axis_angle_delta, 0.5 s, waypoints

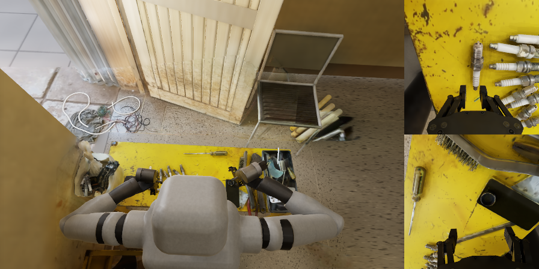R 285 -191 144, 19 11 -98, -85 -47 -22, 71. L 231 219 46, -1 -2 -100, 99 -10 -1, 21. Camera -38 -11 1284, 44 -1 -90, 3 -100 2

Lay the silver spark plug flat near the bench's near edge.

right position: 0.0 0.0 0.0; rotation: -0.65 -0.33 0.68 0.1; gripper: 7.2
left position: 0.9 -1.2 0.7; rotation: 0.10 -0.35 -0.93 21.2; gripper: 2.2
